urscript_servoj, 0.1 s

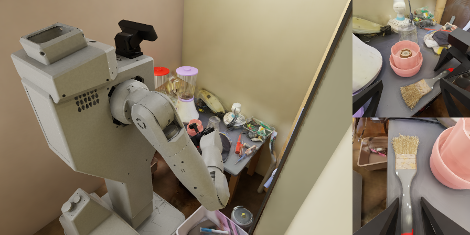R joints -12 -31 37 94 4 -26 52, 500 -32 15, 15 68 -72, 98 -19 2, 35. L joints -17 17 -10 -114 4 25 24, 493 94 112, 73 -57 -38, -61 -79 0, 89. Camera -423 -666 964, 63 53 -56, 64 -77 0
servoj([-0.2048, -0.5474, 0.6487, 1.6463, 0.0713, -0.4498, 0.9076]) # right
rq_move(156) # right
servoj([-0.2919, 0.2894, -0.1772, -1.9961, 0.0622, 0.4336, 0.4217]) # left
rq_move(3) # left

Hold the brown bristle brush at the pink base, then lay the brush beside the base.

servoj([-0.1999, -0.5770, 0.6300, 1.6916, 0.0532, -0.4754, 0.9395]) # right
rq_move(152) # right
rq_move(1) # left
